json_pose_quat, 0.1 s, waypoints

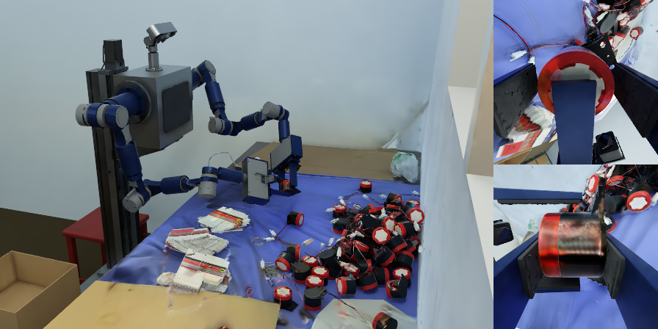R 561 -88 180, 72 61 -34, 27 -69 -67, 40. L 562 -81 183, 27 -69 -67, 63 -40 67, 66. Camera 982 -1680 868, -32 88 -34, 94 34 0
{"right": {"position": [0.561, -0.088, 0.180], "rotation": [0.392, -0.817, 0.038, -0.421], "gripper": 0.040}, "left": {"position": [0.562, -0.081, 0.183], "rotation": [0.405, 0.836, 0.370, -0.016], "gripper": 0.066}}

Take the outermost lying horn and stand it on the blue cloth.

{"right": {"position": [0.563, -0.091, 0.179], "rotation": [0.390, -0.817, 0.043, -0.423], "gripper": 0.035}, "left": {"position": [0.561, -0.080, 0.184], "rotation": [0.408, 0.837, 0.365, -0.017], "gripper": 0.051}}
